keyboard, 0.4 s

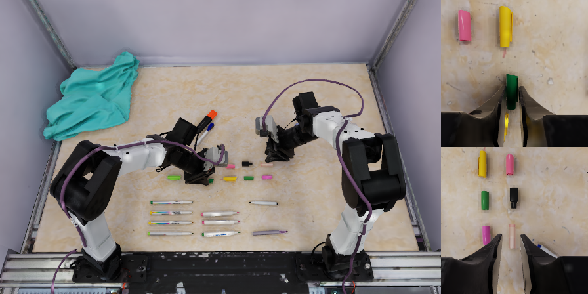R 116 898 474, -76 65 -1, 1 2 100, 24. L -71 948 419, 65 76 -4, 1 -7 -100, 13. Camera 969, -3 87 49, 100 3 0

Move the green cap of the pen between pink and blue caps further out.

L> d1 f10 x13
